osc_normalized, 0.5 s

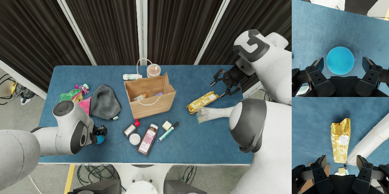R 553 -399 115, -31 49 -81, -85 -53 1, 62. L 311 227 56, -14 -5 -99, -26 97 -1, 78. Camera 182 -44 885, 39 2 -92, 2 -100 -2

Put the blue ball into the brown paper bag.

[0.000, 0.000, 0.000, 0.000, 0.000, 0.000, -0.45, 0.000, 0.001, -0.093, 0.000, 0.000, 0.000, -0.83]
